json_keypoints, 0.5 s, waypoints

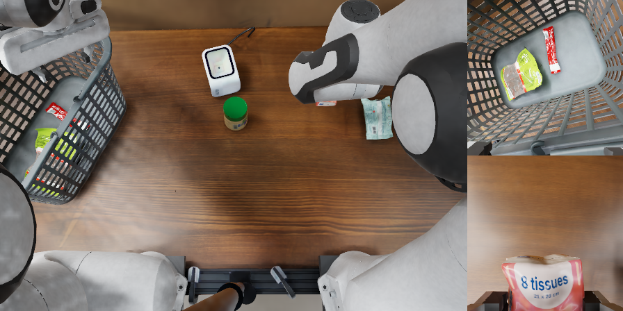R 476 -198 119, 0 -2 -100, 3 -100 2, 49. L 418 375 327, -27 17 -95, 67 -67 -31, 77. Camera 26 26 902, 32 2 -95, 0 -100 -2
{"right": {"points": [475.9, -196.0, 239.4, 475.1, -163.5, 118.9, 476.8, -232.3, 119.9]}, "left": {"points": [450.4, 355.0, 440.3, 450.4, 342.1, 311.5, 385.0, 407.7, 341.7]}}

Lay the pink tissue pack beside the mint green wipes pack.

{"right": {"points": [465.9, -401.6, 209.5, 464.8, -369.1, 89.6, 467.4, -433.7, 89.5]}, "left": {"points": [445.3, 180.5, 374.7, 445.0, 141.8, 251.0, 411.1, 233.1, 261.3]}}
